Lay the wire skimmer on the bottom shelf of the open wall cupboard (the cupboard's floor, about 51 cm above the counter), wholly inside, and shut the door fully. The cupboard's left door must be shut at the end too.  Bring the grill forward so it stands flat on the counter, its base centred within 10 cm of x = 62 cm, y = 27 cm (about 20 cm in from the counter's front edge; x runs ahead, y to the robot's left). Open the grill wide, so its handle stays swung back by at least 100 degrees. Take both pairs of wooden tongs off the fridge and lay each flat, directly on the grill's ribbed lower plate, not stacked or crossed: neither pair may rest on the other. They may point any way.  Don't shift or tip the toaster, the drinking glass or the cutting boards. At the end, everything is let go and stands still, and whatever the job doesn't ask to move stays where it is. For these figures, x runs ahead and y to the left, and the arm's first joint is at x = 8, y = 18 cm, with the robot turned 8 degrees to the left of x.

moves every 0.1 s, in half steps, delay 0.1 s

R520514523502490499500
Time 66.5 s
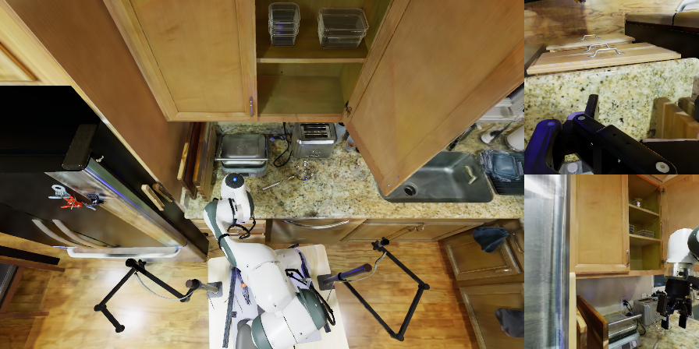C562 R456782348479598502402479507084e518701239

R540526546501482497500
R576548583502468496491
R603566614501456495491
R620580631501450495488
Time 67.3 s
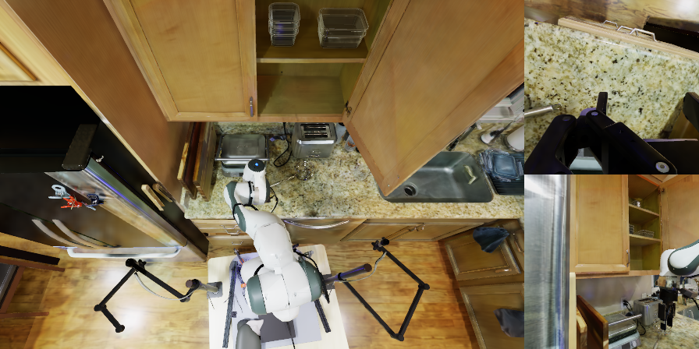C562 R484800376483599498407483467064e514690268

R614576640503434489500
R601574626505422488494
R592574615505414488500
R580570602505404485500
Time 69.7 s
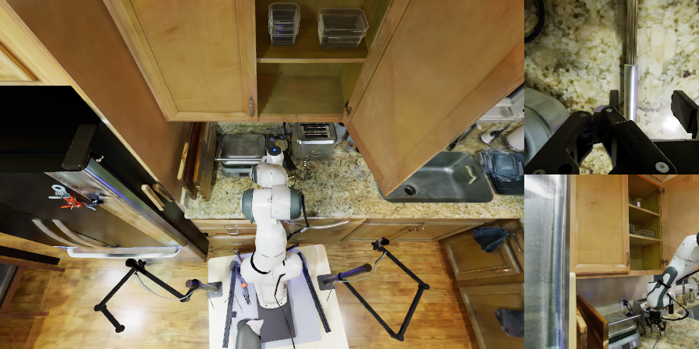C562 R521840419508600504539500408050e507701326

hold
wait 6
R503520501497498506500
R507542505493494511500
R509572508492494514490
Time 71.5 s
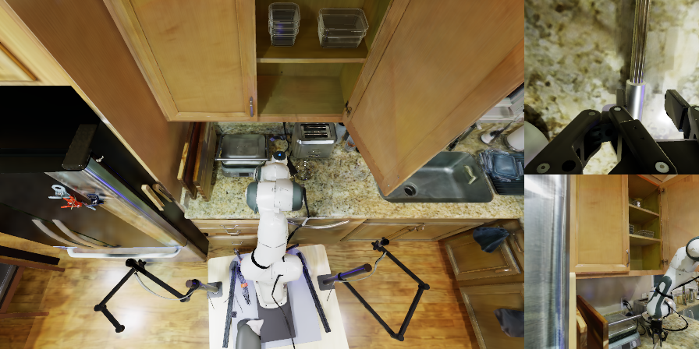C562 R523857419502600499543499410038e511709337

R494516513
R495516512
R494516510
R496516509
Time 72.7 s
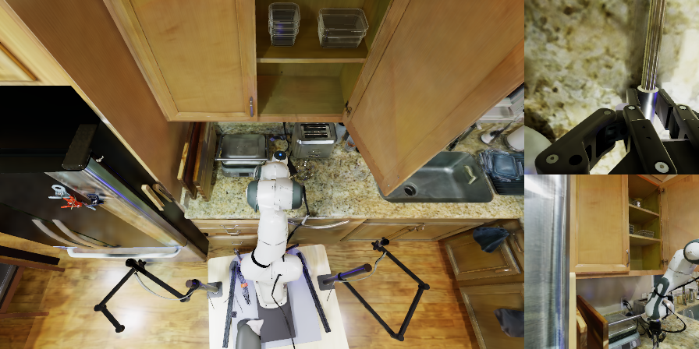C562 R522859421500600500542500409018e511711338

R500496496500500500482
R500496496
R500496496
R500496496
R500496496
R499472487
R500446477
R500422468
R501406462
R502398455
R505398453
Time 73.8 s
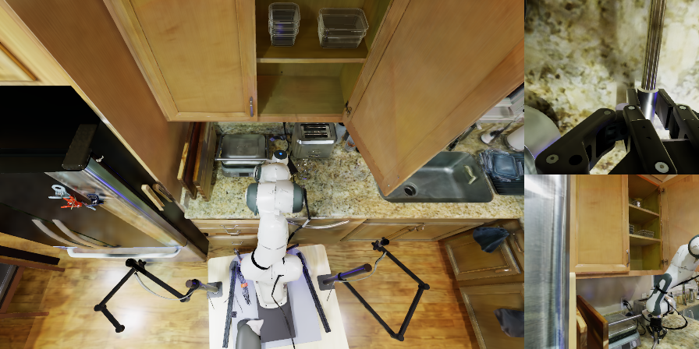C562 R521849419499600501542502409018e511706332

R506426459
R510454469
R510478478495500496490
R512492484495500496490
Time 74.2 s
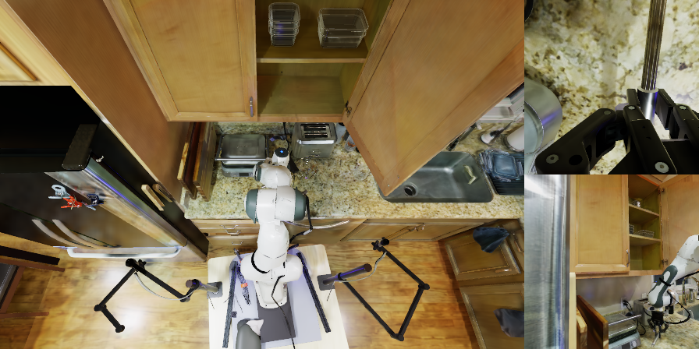C562 R521840415498600502542503409018e511700325

R512496489495500496490
R512496493497500495490
R511494496
R506494499
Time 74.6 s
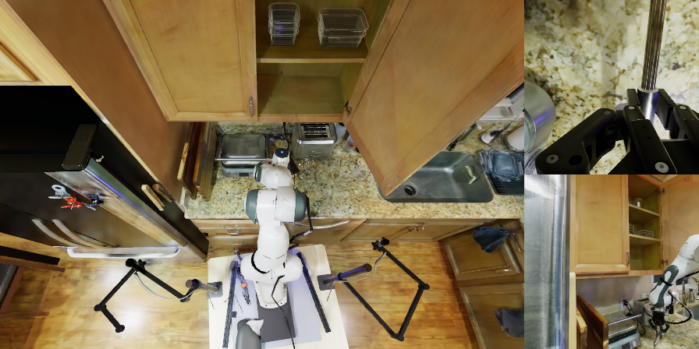C562 R522841414499600500543501410018e511700324

R500494500
R496496500
R496498500
R496500500
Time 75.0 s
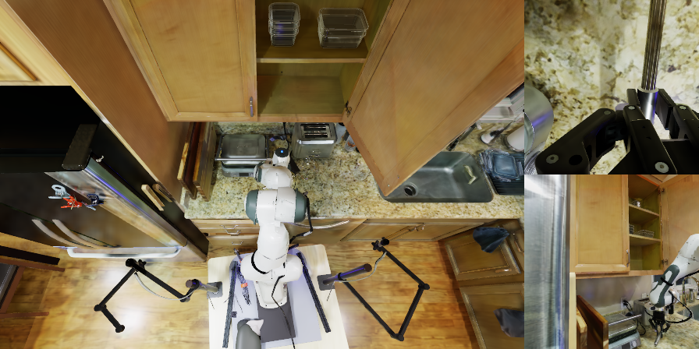C562 R522840414500600500542500409018e511700324

hold
hold
hold
hold
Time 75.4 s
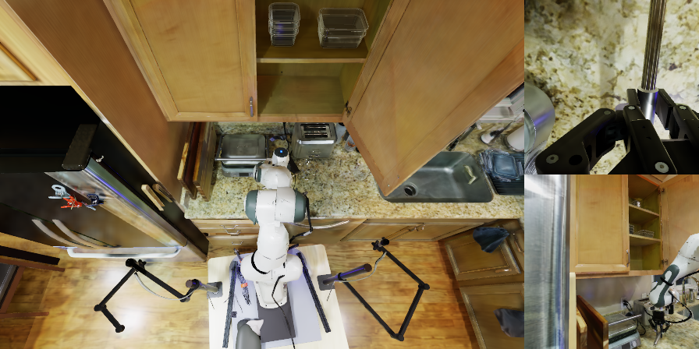C562 R522840413500600500542500409018e511699323

R502468499504500502490
R502436496509500504490
R503384494517498509490
R504342486523498512490
R504314479527498514490
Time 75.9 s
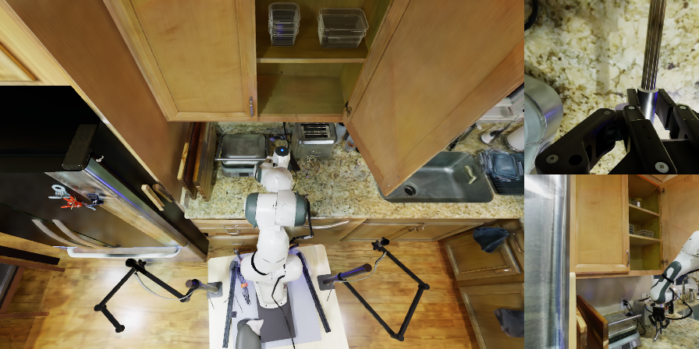C562 R523825415498600507541508409018e511695312

R503304473529496518490
R500304472529496518490
R500310472530494520490
R499314475531494517490
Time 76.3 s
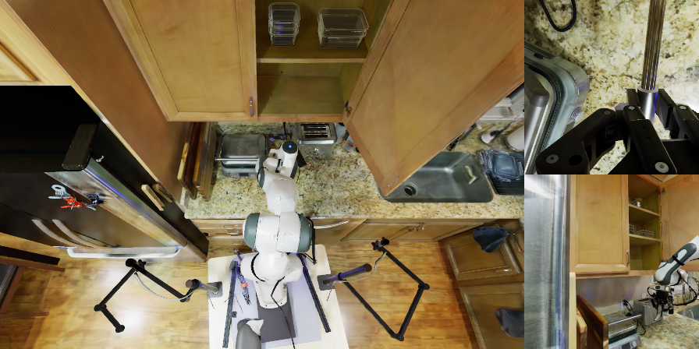C562 R524800413493598519539521410018e511689293

R499316478531494517490
R501318481531494517490
R500316484531494517490
R500314488532492516490
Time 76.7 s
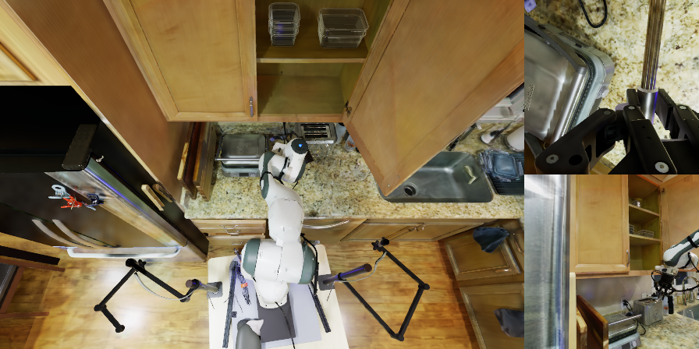C562 R525773409486593533537536414018e511689273

R499310494532492516490
R497310499532492516490
R497310502532492516490
R496326521530492515490
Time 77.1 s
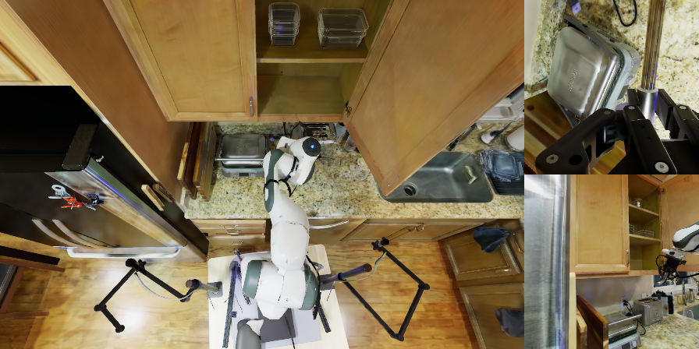C562 R526742406480585548533552421018e512691259

R495340540526492513490
R496374576520490511490
R495400607517490509490
R495440651510492506490
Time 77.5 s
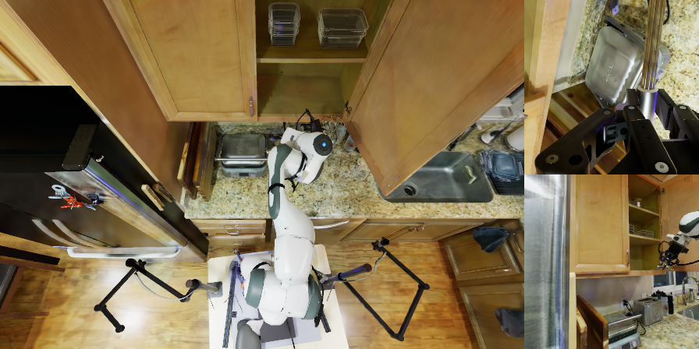C562 R526724411475579556531562428018e514691261

R496468685506492503490
R499488713504492500490
R501498733503494498490
R503502741505494497490
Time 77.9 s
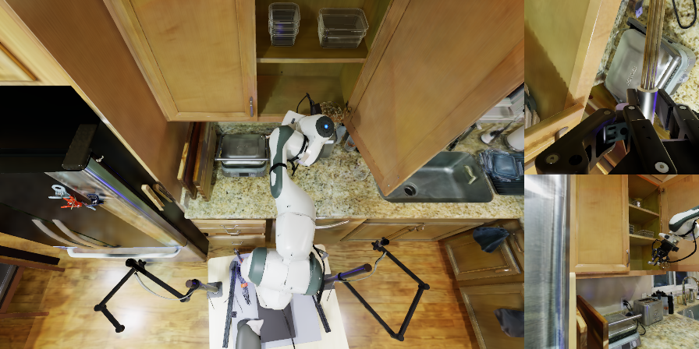C562 R526722429473578556530562428018e515689277

R503500744507494496490
R500500743507494496490
R499500741505492497490
R497508703505492497490
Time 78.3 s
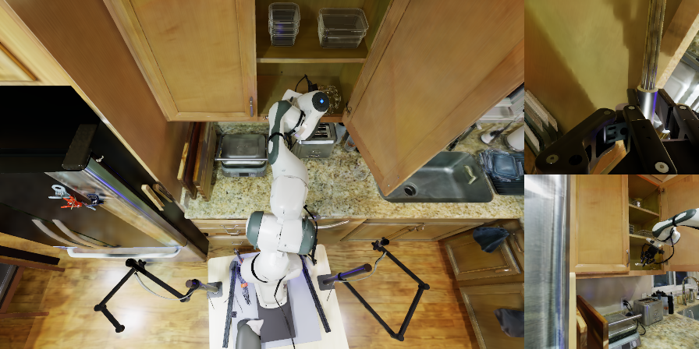C562 R526723461474578557529562428018e513693307

R499516669505490497490
R501528617503492498490
R500532576504492500490
R499520549505492501490
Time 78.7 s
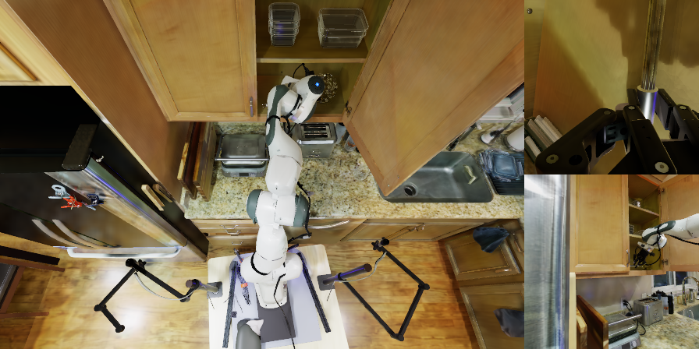C562 R526727475475579556530562427018e512699323

R497510534505492501490
R495502528505492501520
R494502526505492501520
R494504526505492501520
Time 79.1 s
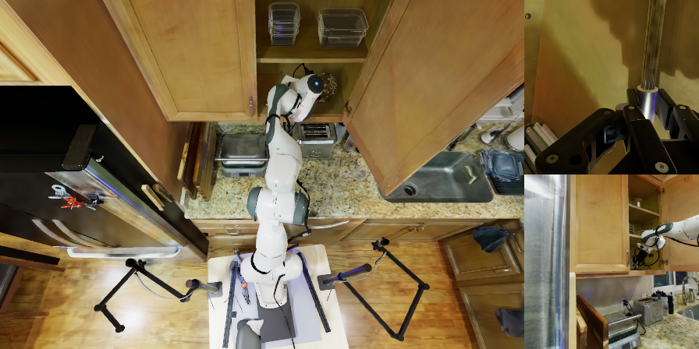C562 R526727476476579557531562427026e512700325

R494508526505492501511
R495512524504492502500
R497512518
R498508513
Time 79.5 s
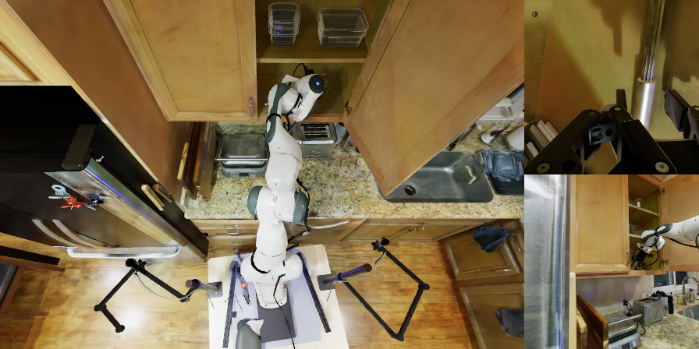C562 R526728479473577557532563430038e513702327

R496502505
R495496499
R495494496
R499496494
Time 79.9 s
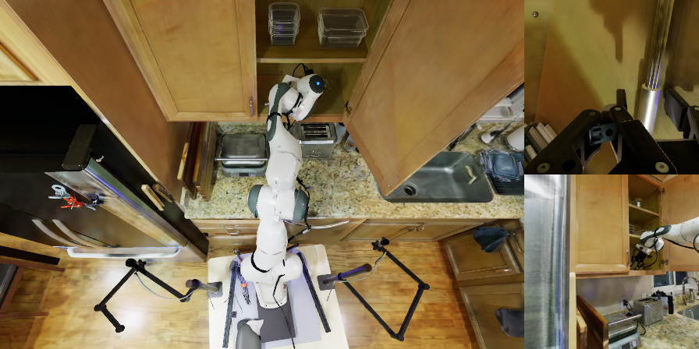C562 R526728480472577557533564430038e513703328

R500500496
R506486483
R510472473
R517450446
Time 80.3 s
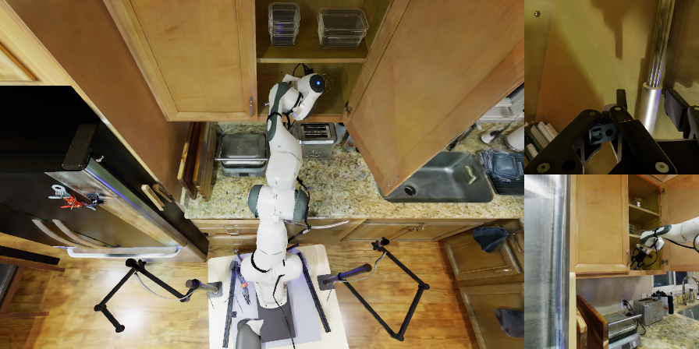C562 R526727479472577557533564430038e513702327

R523434424
R526436381
R528446345
R529462314
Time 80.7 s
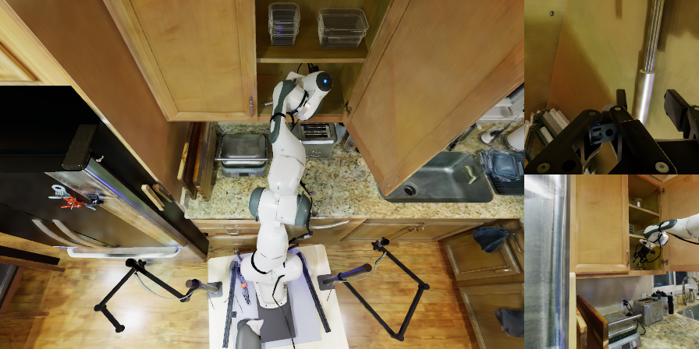C562 R530714467472576559532565431038e514696316

R526472293
R524480283
R522484279
R515502334
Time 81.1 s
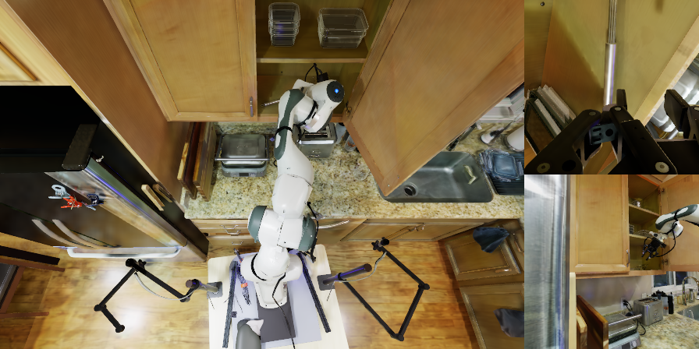C562 R534707444472576558532565431038e515690298

R507516392
R502530443
R505538476
R506534490497502495500
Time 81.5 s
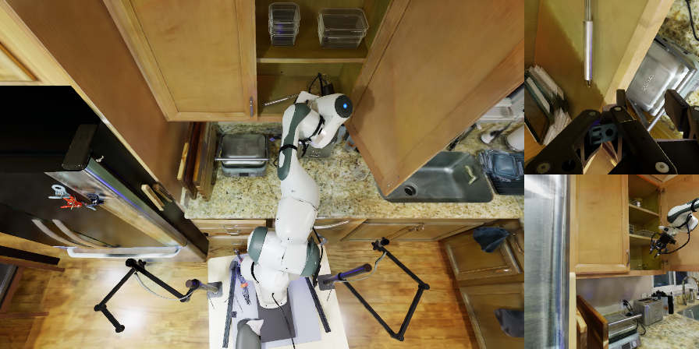C562 R534706431470576557532565431038e515688284

R508526493497502495500
R507514496
R504504495
R504498495
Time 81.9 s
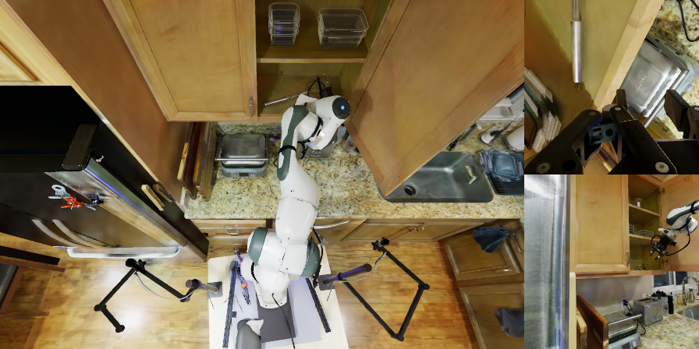C562 R535709431472578556533563430038e515688283

R502496496
R503496498
hold
hold
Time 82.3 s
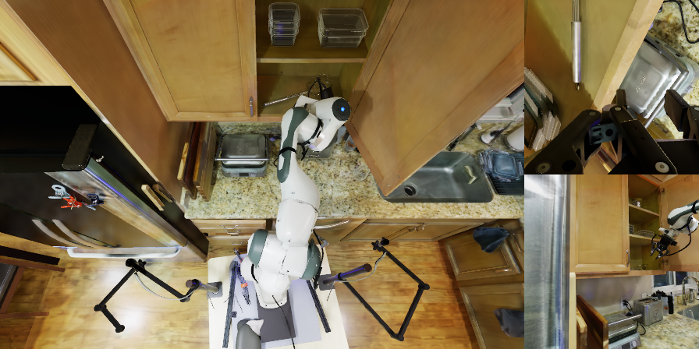C562 R535708430472577557533564430038e515688282

hold
R498502504
hold
hold
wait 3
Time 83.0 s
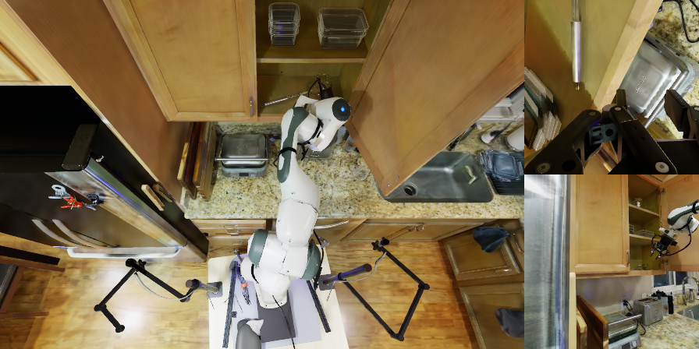C562 R535709430472577557533564430038e515688282

R524494477503506501500
R547488450504512500500
R581478404509520499493
R605468365512526500493
